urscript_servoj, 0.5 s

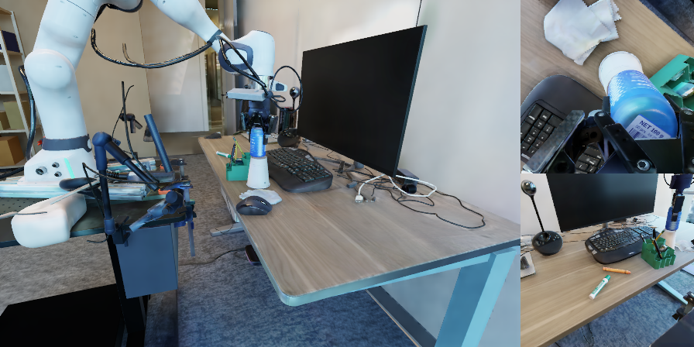R joints 19 27 -29 -109 15 131 -58, 612 -89 169, -3 -1 -100, -64 76 2, 56. Camera 364 -967 372, 27 90 -34, 96 -28 1
servoj([0.3340, 0.4712, -0.5138, -1.9103, 0.2601, 2.2866, -1.0115])
rq_move(93)

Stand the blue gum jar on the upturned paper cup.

servoj([0.3328, 0.4685, -0.5123, -1.9263, 0.2888, 2.3190, -1.0295])
rq_move(1)
